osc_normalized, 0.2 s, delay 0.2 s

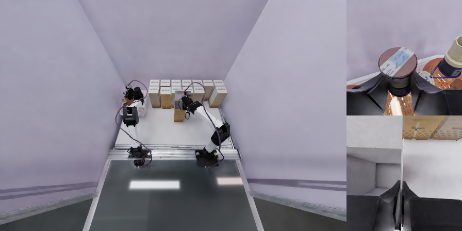R 385 -113 227, 76 0 -66, 1 -100 1, 3. L 548 491 204, 29 96 -1, 96 -29 0, 33. Camera -165 11 956, 53 -1 -85, 0 -100 1

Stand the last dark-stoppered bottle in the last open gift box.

[-0.001, -0.003, 0.026, -0.005, -0.006, -0.001, 0.47, 0.006, 0.000, 0.097, 0.010, -0.121, -0.001, 1.00]
